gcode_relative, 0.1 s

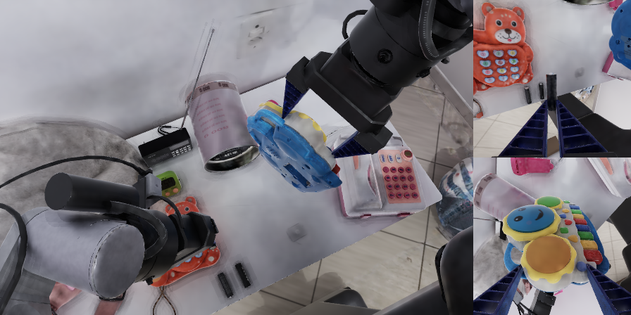R 339 8 292, 7 29 -95, -90 -39 -18, 88. L 278 211 153, 1 -42 -91, 1 -91 42, 13. Camera 186 199 746, 33 -15 -93, -42 -91 0

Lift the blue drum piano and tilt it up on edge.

T1 G91 G1 X-3.8 Y3.3 Z-0.7 A2.5 B1.5 C-3.0 S46.9
T2 G91 G1 X0.0 Y0.0 Z0.0 A0.0 B0.0 C0.0 S0.0
